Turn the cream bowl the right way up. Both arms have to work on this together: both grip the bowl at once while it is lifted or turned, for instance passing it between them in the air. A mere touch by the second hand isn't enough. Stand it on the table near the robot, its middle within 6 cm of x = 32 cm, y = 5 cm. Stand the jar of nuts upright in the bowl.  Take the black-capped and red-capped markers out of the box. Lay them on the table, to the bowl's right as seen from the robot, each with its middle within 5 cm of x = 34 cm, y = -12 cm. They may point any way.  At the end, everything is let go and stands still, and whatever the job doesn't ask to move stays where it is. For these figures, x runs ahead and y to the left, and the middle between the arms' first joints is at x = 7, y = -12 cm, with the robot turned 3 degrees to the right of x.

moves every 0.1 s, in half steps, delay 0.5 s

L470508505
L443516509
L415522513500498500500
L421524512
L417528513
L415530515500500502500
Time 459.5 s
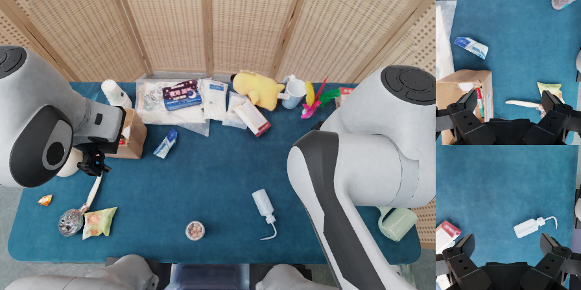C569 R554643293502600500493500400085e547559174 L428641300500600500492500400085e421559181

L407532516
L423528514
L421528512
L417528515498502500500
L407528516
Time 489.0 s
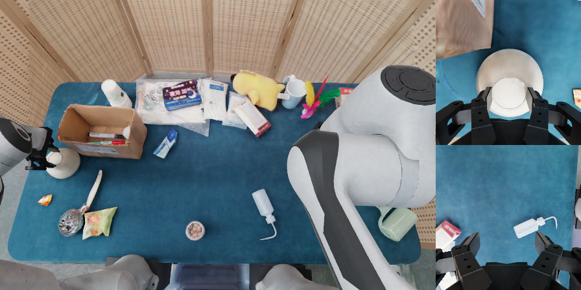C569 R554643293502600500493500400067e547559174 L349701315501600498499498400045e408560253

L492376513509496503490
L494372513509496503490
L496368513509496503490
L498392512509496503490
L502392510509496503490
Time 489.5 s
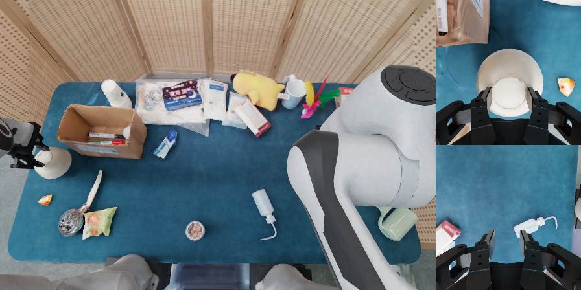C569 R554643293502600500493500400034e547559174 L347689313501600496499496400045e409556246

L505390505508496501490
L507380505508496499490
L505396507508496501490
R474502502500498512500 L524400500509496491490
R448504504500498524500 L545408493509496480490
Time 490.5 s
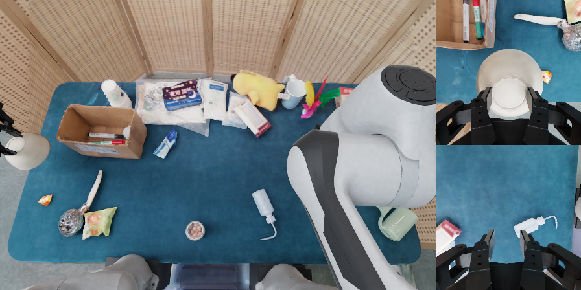C569 R553643293500600500493500400034e547559174 L348659313506600495499496400045e412552227

R417512511498492543500 L578472484512500462490
R429512511500494536500 L569476485513500466490
R423514514500494538500 L574478483515498463490
R417514515500494542500 L582476481514498459490
R427512513502496538500 L573476485515498465490
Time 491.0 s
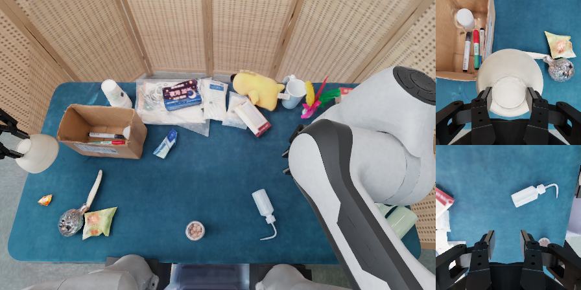C569 R538643293477597499495497400034e552558176 L361652309527596495501494400045e413551222

R425514514500496538500 L576476482515498463490
R419514514500496542500 L582476481514498461490
R431512513502496536500 L570476483515498465490
R425514514502496538500 L576478482515498463490
R419516514502496540500 L582478479514496461490
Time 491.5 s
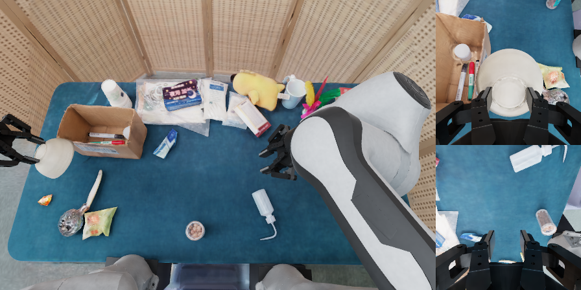C569 R523644294454589496500495400034e557556181 L374652304549587495501493400045e413551221

R431514513502496536500 L571478485515496465490
R427516513502496536500 L576480482515496463490
R422516516500496540500 L580480482514496459490
R434514516501496534500 L571480485513496466490
R427518515502496536500 L574482483513496464490
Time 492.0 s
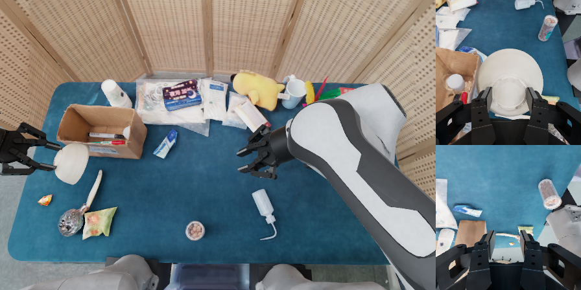C569 R509645295434575493503494400034e560554188 L387651299568574495500494400045e412551220

R422516516500496540500 L578482482512494462490
R431512515501496534500 L567484488511494466490
R427512515500494536500 L573486485511494464490
R420510520500494540500 L576488482512494460490
R431506523500496536500 L565488488511496466490
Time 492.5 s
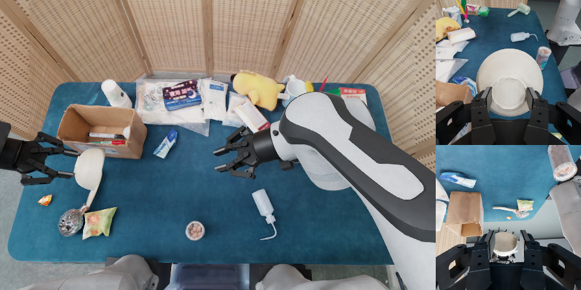C569 R494646296418557491507495400034e562552198 L401651294583556496499494400045e412551219

R427512525502496536500 L567492486511496464490
R429512525502496536500 L565492488509494466490
R431510525502496536500 L563492490509494466490
R451512524502496524500 L546494495509494476490
R459514524501498520500 L538494498509494480490
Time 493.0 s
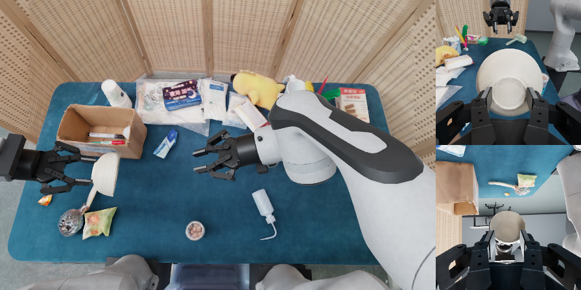C569 R480647295407535489510496401034e558551210 L415649289594535498499495400045e411551220

R465510524503498518500 L532492499509494482490
R465506522503498520500 L530490499509494482490
R466506517503498518500 L528492500510494484490
R470508517502498516500 L525492502508494487490
R472510516502500514500 L521494503508496489490
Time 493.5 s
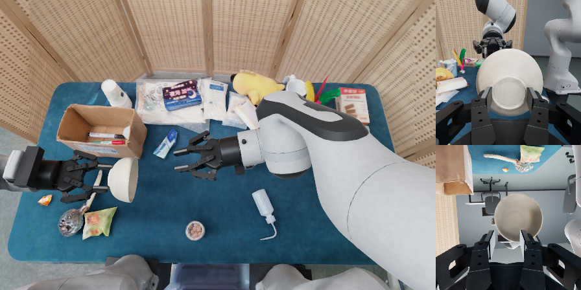C569 R468648296402516486513497401034e550551224 L426649285599516498499496400045e410552224

R474508514502500512500 L519492505508496489490
R474508514502500512500 L519494505508496489490
R476506512503498510500 L519494505509494491490
R482506513503498508500 L513496506507494495490
R486506512503500506500 L509494507508494497490
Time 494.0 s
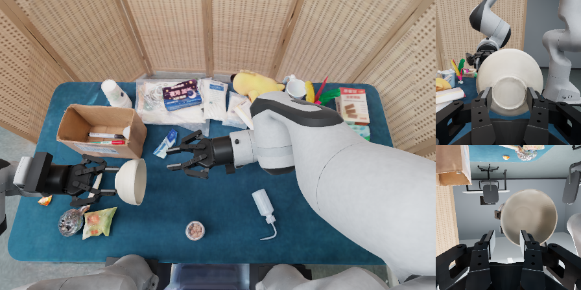C569 R463648297401506485515498401034e544553231 L431649284600506499499496400045e410552227

R490506512 L505492509508494499490
R491506509 L503492510508494499490
R493504509 L503492510508494499490
R493504509 L503492510508496499490
R493504507 L503494508508496499490
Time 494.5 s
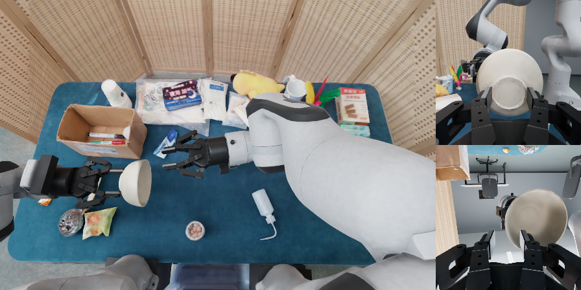C569 R460648298401502485515498401034e541554235 L434649283600500499499496400045e410552230

R495504505 L503494506
R496504503 L502496502
L502496500
hold
hold
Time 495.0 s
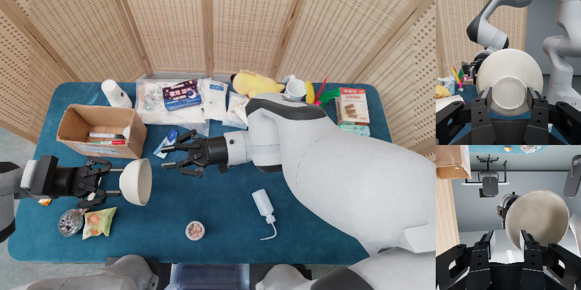C569 R460648299401500485515499401034e541554236 L434649283600500500500498400045e410552230

hold
hold
hold
L498504500
L498504500
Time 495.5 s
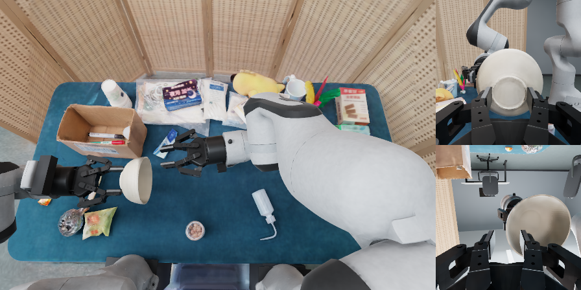C569 R459649299401500485515500401034e539555237 L434648284600499501501500400045e410552230

L498504500
R483494497 L498504500
R469490495 L498504500
R469492493
R464494491
R467496495
R469498497
R471498498
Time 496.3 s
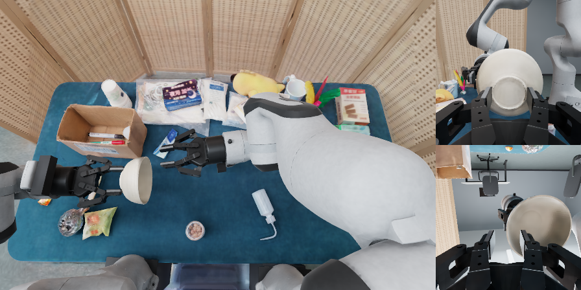C569 R458649299401499485515500401034e539555237 L435648284600499501501501400045e410552229

R480500501
R484500500
R484502500
R482502501
R478502499
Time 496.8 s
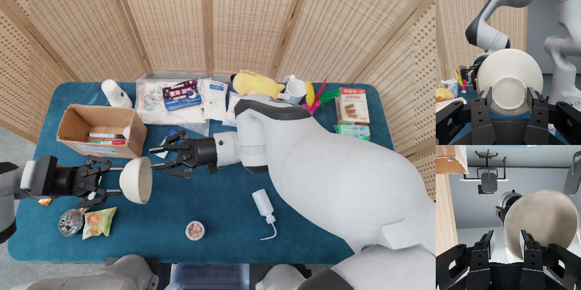C569 R452647298401498484516500401034e538555237 L434648284600499501501501400045e410552229

R482502501
R488504502
R494504503499500494466
R497504505499502494466
R499504504499502494469
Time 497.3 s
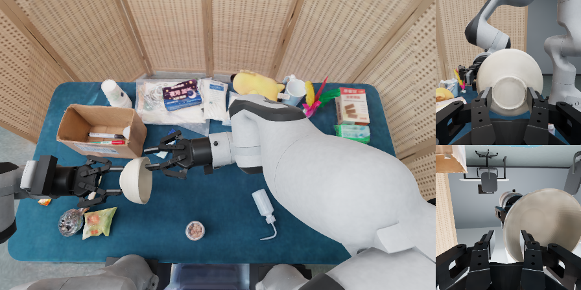C569 R449647297401498484516500401034e537555236 L434648284600499501501500400045e410552229

R499504504499502494479
R498502502499500496488
hold
hold
hold
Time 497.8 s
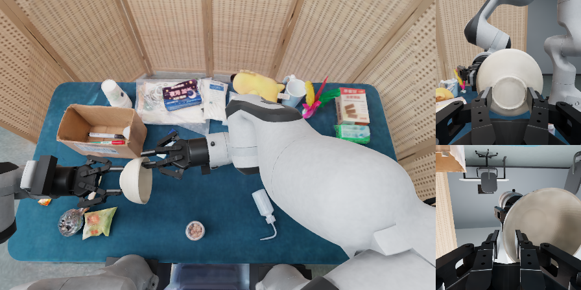C569 R448647297401498484516501401017e537555236 L434648284600499501501500400045e410552229

hold
hold
hold
hold
hold
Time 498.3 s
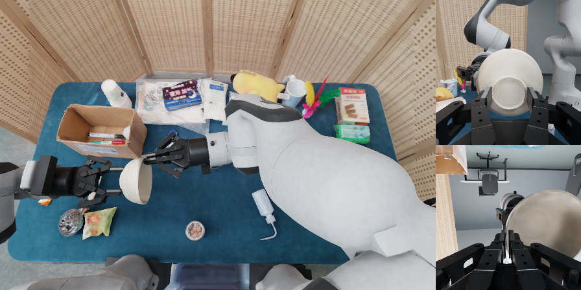C569 R447647298401499485515501401004e537555236 L434648284600500501501500400045e410552229

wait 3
L500500500500502500533
L500500500500502500533
L500500500500500500533
L500500500500500500525
L500500500500500500516
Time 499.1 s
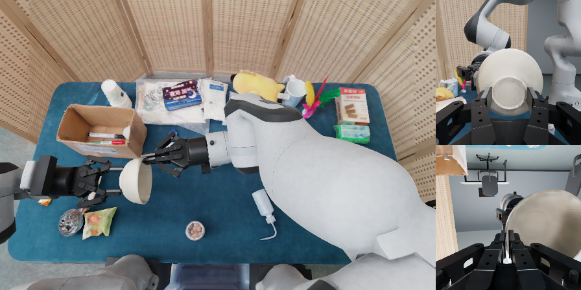C569 R447647298401500485515500401004e537555236 L434648284600500501501500400045e410552229

L500500500500500500507
hold
hold
hold
hold
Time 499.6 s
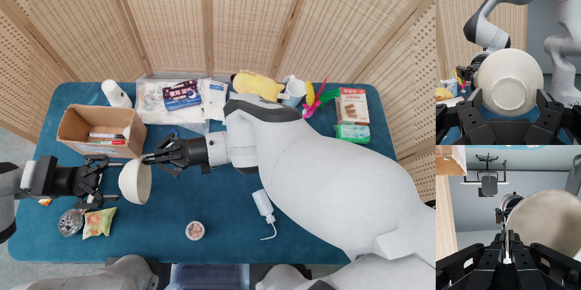C569 R447647297401500484516500401004e537555236 L434648284600500501501500400075e410552229

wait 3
L472500500
L443500501
R502514498500500484496 L417500511493494507500
R502530498499500468496 L400500519486486514500
R500540498499502454496 L409500528479478521500
R495536495500502447496 L426498534474472526500
R493530491502500445496 L445498537472470531500
R493528491501500443496 L461494538470468531500
R495530493499502443496 L469490537473466533500
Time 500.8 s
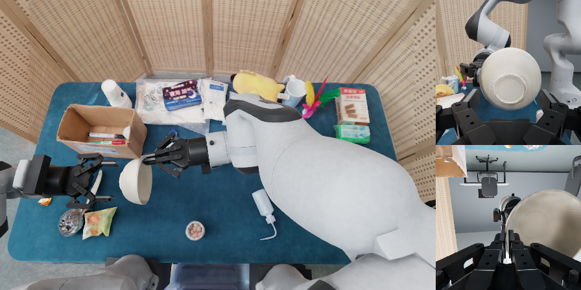C569 R448649298401503484516500401004e537555235 L428649284600503502502498400078e409552230

R495534495499502443496 L477490534473466533500
R497536494500502445496 L483490531473464533500
R495538495502502445496 L484492531473464533500
R495540497502504445496 L484494529473464533500
R495540497502504445496 L482496529471464533500
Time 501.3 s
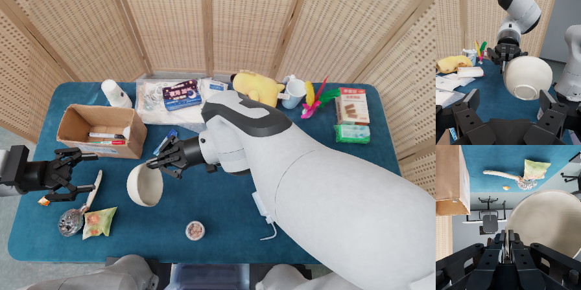C569 R448658297408536484515495401004e539553229 L415651291597521514518483403078e409552223

R494538499502504445496 L480498527471464533500
R494540501502504445496 L480498527471464533500
R492544503502504445496 L478500528471464533500
R490548503502504445496 L478502528473464533500
R489552506504504445496 L476504528473466533500
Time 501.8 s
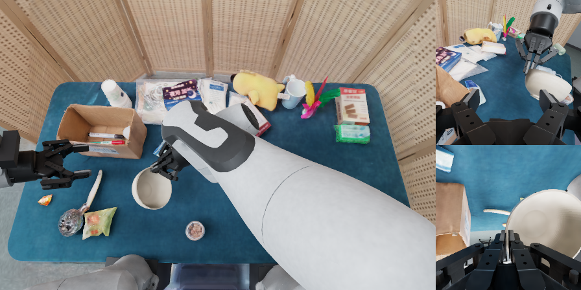C569 R449667296427566483513489401004e539552226 L410651299586545526541472413078e414552206

R485552506504504445496 L474506526471466533500
R483556507504504447496 L474506526471464533500
R481558505502504447496 L470504527471464533500
R480574503500504449496 L468502529471466533500
R478588503499504452496 L466500531473466533500
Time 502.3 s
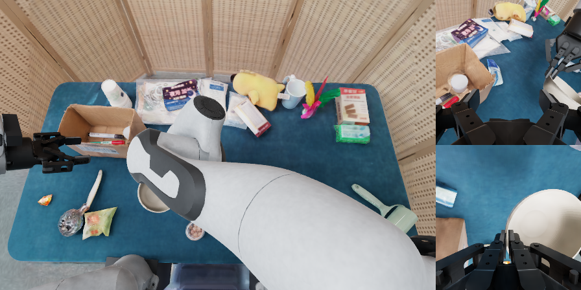C569 R451674294455588483509486401004e535553226 L405651307568567530563468429078e420553199

R478576503499504466496 L473500524480474525500
R475582506499502480496 L473502524481474523500
R477582506498502490496 L471506523481476521500
R477576506 L469508523481476521500
R477564508 L466508530477474524500
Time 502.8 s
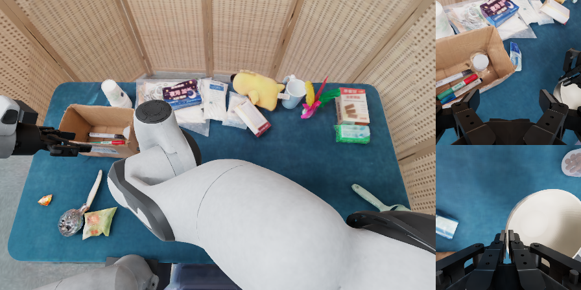C569 R452684294488598485503486401004e527556232 L401652312547584527581472448078e425552199

R477550506 L465508534474470528500
R476530504 L463506538472468529500
R476514502 L467506537476470526500
R476506500 L469506535479474521500
R478506499 L475508524486482514500
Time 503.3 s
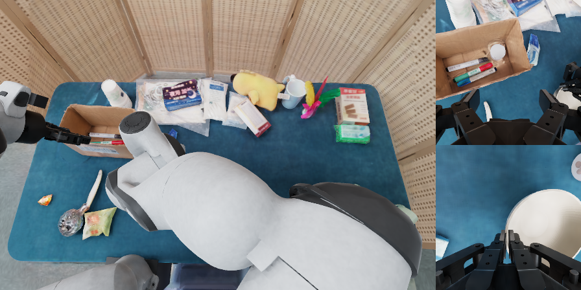C569 R451698294501599484501484401004e517562239 L398652316530593521590479463078e428552202

R479506497 L477506520486484512500
R486506498 L478506516485484510500
R491506497 L478504516486484512500
R496506499 L482502515484482513500
R498506498 L484502513485484510500
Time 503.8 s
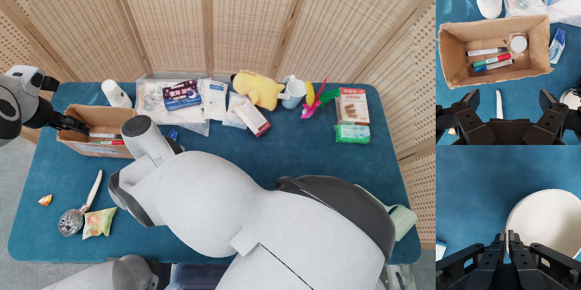C569 R451703295501599484501484401004e514564241 L394652322511599510597491479078e429551210

R500506498 L489502506487488506500
R500506498 L490502502490492503500
R500506498 L491502497494494501500
R500506498 L491500495494494499500
R500506498 L493500495496496499500
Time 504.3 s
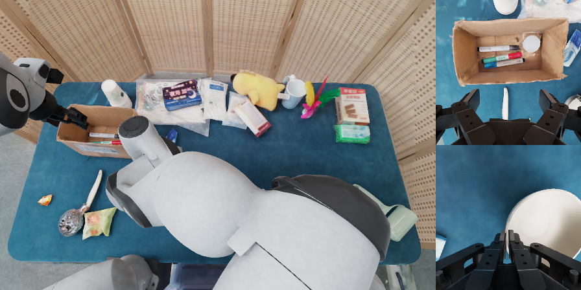C569 R448703295500599485501485401004e513565241 L391653325502600504599498488078e428550215

R500506498 L493500495496496499500
R500506498 L495500497
R500506498
R500506498
R500506498
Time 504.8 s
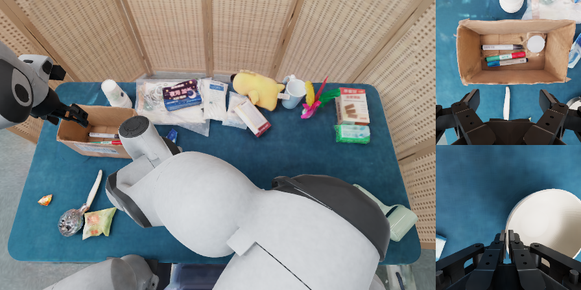C569 R448703295500599485500485401004e513565241 L390653326500600502600500490078e428550218

R500506498
R500506498
R500506498
R500506498500500500522
R500506498500500500522
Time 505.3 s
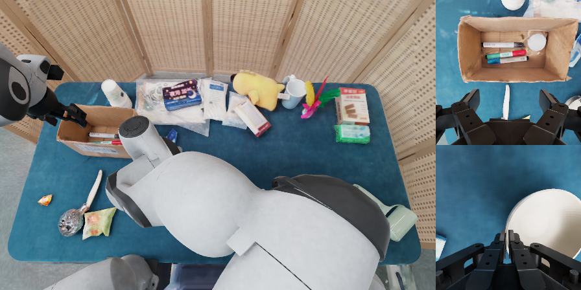C569 R448703295500599485500485401004e513565241 L390653326500600500600500492078e427550219

R502504498500500500520
R504498499500500500511
R503488504
R503484504
R503484504
R506486501
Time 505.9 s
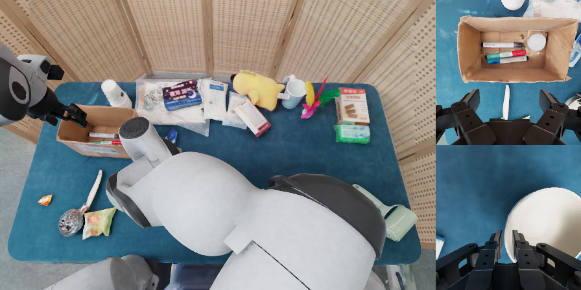C569 R448704295500599485500485401019e513565241 L390653326500600500600500492078e427550219

R508488499
R508492499
R509494495
R509498493
R510472497
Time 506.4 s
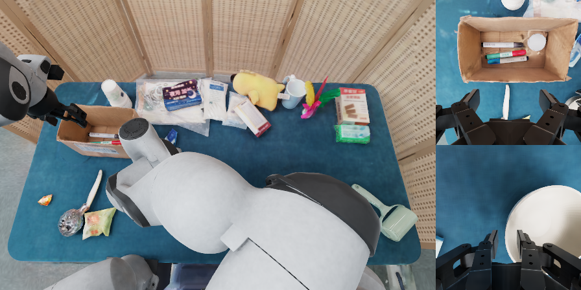C569 R447705295500599485500485401026e512566242 L390653326500600500600500492078e427550219

R506444501
R506406499
R506376497
R519386477504498499509
R534408458508498497509
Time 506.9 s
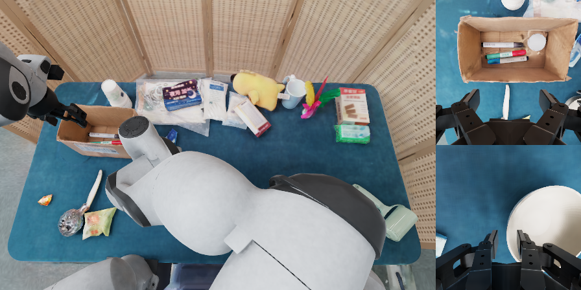C569 R448703295499599485500485401026e513565241 L390653326500600500600500492078e427550219

R546438444510498497507
R557470426510500497513
R562488416510500497513
R562498416512498498512
R562500418514498500517
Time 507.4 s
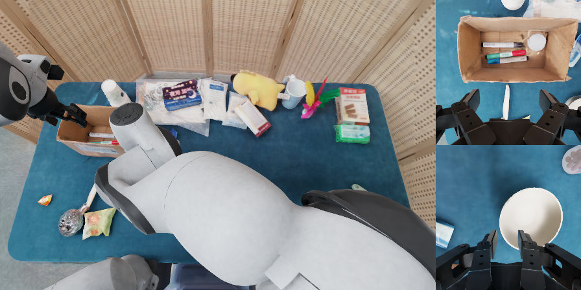C569 R448687294498599484500484401032e521559235 L390653326500600500600500492078e427550219

R561500420516498502512
R559498422516500502510
R559496420517500503513
R559496422517498503512
R555496427515498504509
